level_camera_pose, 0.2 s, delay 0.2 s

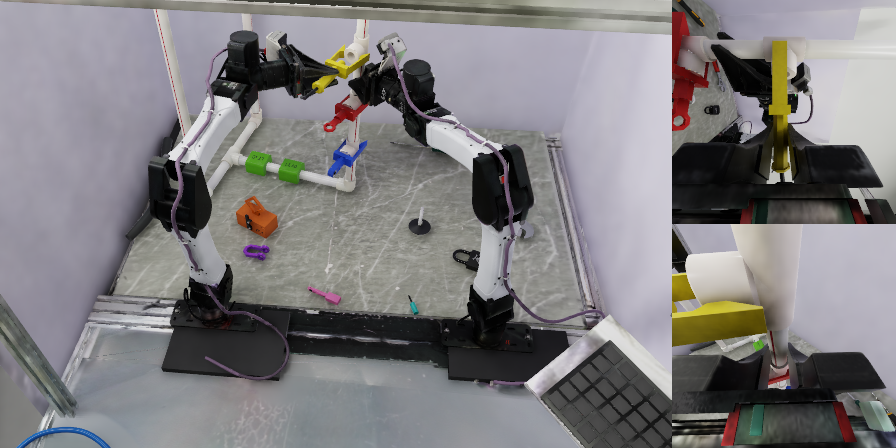R 44 804 1191, -66 -5 75, 75 3 66, 25. L -17 720 1084, 93 6 37, 7 -100 -1, 20. Camera 1165, -1 74 68, 100 1 0
R511701548434495575575503566025 L496680521593506537507400499020

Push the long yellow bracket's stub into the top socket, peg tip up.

R511701548434495575575503566000 L497679522594504533505400498000
